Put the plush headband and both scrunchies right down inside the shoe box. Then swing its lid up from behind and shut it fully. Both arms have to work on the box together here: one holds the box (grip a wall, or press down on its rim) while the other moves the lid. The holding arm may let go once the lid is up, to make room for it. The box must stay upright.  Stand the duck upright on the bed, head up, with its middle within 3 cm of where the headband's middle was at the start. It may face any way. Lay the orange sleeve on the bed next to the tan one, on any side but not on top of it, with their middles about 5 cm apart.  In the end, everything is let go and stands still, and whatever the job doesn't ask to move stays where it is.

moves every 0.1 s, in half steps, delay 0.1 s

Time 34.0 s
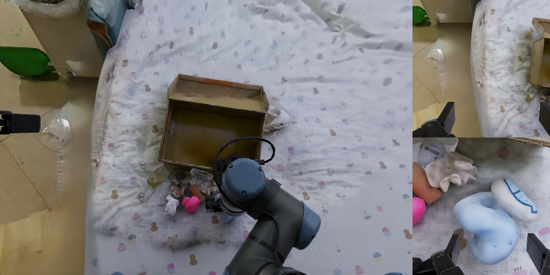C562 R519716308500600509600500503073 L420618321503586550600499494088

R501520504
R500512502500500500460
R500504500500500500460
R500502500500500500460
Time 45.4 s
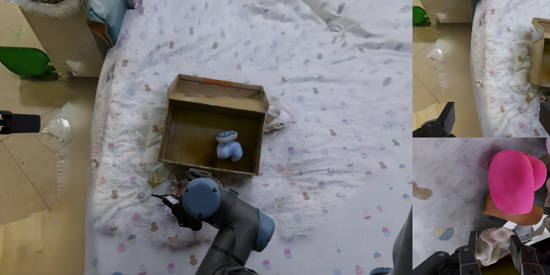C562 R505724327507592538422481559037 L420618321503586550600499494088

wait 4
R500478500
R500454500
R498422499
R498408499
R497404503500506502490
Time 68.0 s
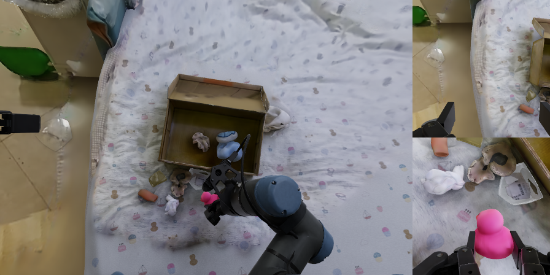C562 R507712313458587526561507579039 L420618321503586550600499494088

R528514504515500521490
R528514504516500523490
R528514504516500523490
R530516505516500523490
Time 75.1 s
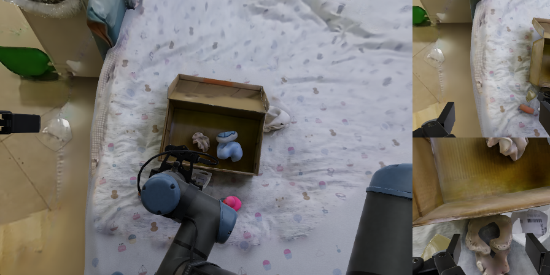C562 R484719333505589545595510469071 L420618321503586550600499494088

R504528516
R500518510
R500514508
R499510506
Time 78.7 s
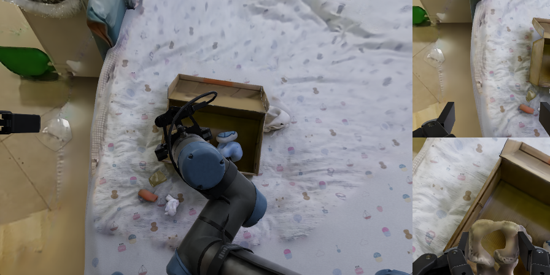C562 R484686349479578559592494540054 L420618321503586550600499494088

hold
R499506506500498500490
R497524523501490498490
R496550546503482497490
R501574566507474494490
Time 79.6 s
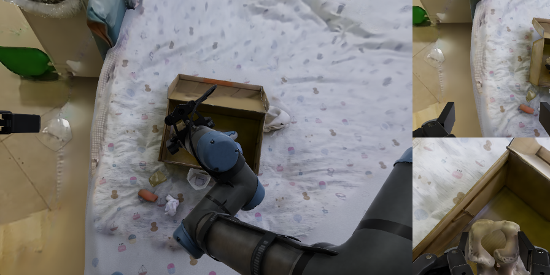C562 R487705366468575559578486560054 L420618321503586550600499494088

R516546533507484496490
R508522515504492499490
R503508503
R500504502
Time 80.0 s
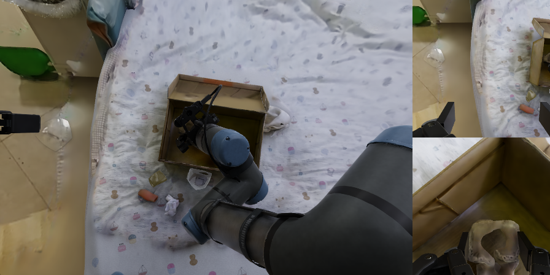C562 R488710371464573559574483566054 L420618321503586550600499494088

R502504500
R500504500
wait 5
R499508502
R499516504500502498490
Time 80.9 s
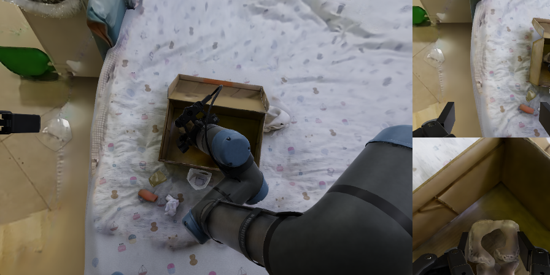C562 R489711371464573559573483566054 L420618321503586550600499494088

R497518505
R499514504
R496508501500500500514
R498504500500500500506
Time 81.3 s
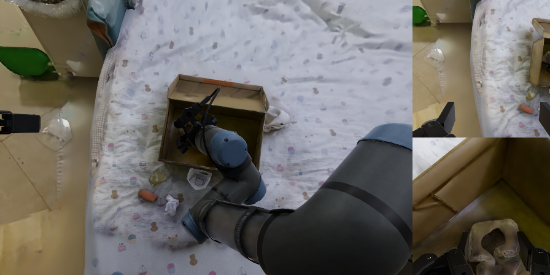C562 R488714371466573559574483565054 L420618321503586550600499494088

R500500500500500500506
hold
hold
hold
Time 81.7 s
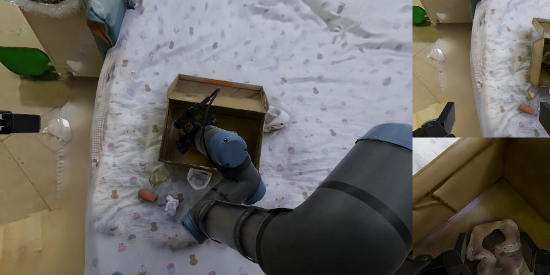C562 R488714371466573559574483565060 L420618321503586550600499494088

hold
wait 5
R507482488
R514464474
R519424475
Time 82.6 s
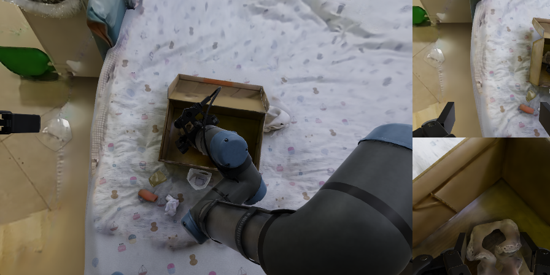C562 R490711370465573559574483565060 L420618321503586550600499494088

R517398486498500500500
R537394491486508511500
R557414489476514522500
R575428488470518530500
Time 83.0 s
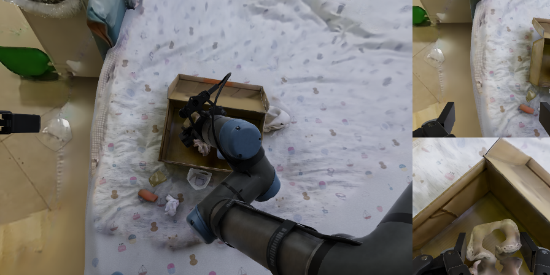C562 R496693367463575555577492563060 L420618321503586550600499494088

R577430488471518527500
R581430487471518527500
R579430487471518525500
R579430487470518528493
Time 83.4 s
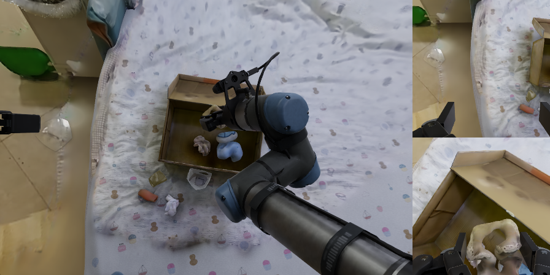C562 R510680364455577545583517553060 L420618321503586550600499494088

R579428487470518528493
R579428487471518527494
R580428489471518527500
R578430490471520527500
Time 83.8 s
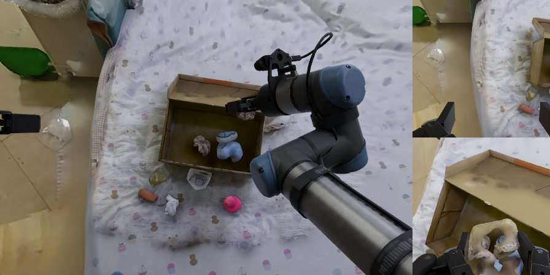C562 R525667362446576536583541538054 L420618321503586550600499494088

R580428489470520528500
R579428487471518527500
R579428487471518527500
R550456492481510517500
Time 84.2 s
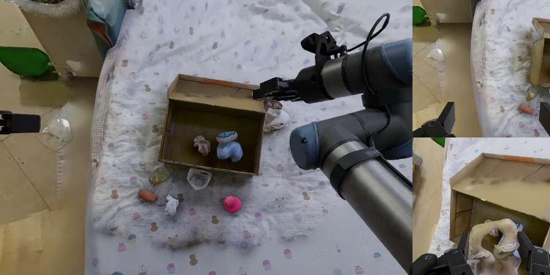C562 R539654360437572529577561518054 L420618321503586550600499494088

R520482497491504506500
hold
hold
hold
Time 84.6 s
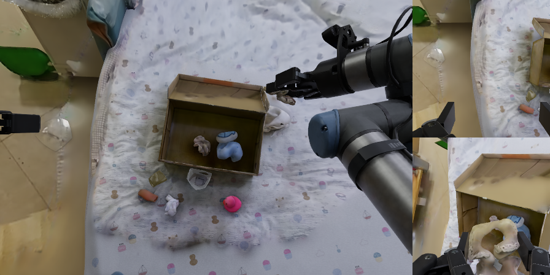C562 R542651360435571528576563515054 L420618321503586550600499494088

hold
R500510508497504503500
R502532533487510513500
R507562564475518524500
R515594591463524535500
R528620600455528544500
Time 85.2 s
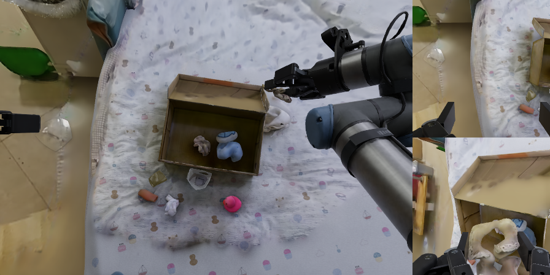C562 R543661369429566525568574498054 L420618321503586550600499494088

R541640595451530546500
R552646582451530546500
R555638561456526541500
R551614541463520535500
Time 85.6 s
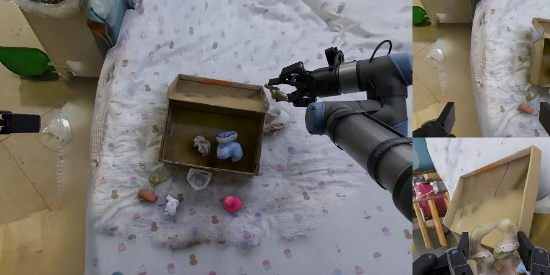C562 R551687385416550522540584463054 L420618321503586550600499494088

R534574521476512522500
R516532508490506509500
R505508503
hold
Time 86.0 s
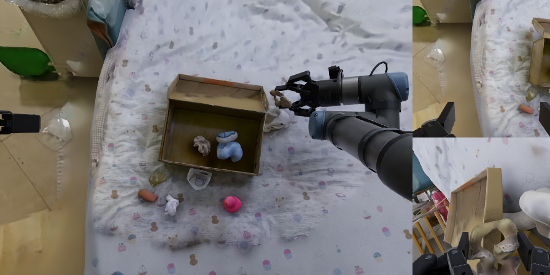C562 R555697388413544522530583453054 L420618321503586550600499494088

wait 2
L499502502
L496510511
L495520524
L494534536500502502500
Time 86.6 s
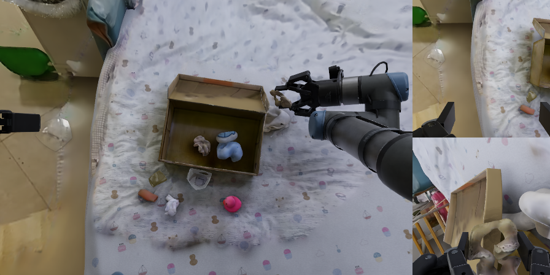C562 R555696388413544522530583453054 L419620322503586550600500494088

L495544546
L496556554501502504500
L502566561
L510578568503502503500
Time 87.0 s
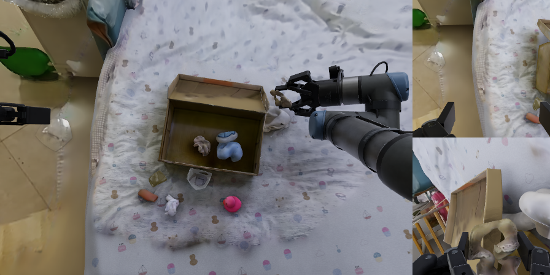C562 R555696388413544522530583453054 L418629332502586551600502493088

L518586570503504503500
L531594569503504505500
L542600566505502503500
L553604559505502503500
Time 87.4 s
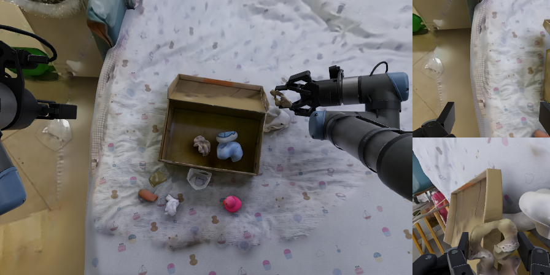C562 R555696388413544522530583453054 L423646345501585553600505491088

L561606551507502503500
L571608541507504503500
L579608531508502500500
L582602518508502500500
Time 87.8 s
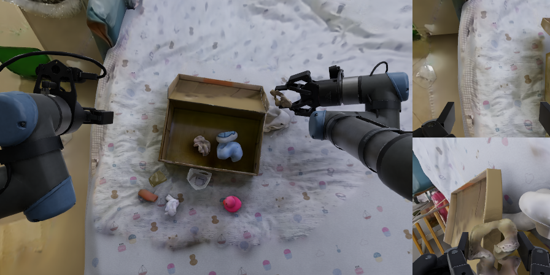C562 R555696388413544522530583453054 L436665353501582557599506490088

L586598506508502500500
L585592492508504500500
L584584482508502498500
L578574475508502498500
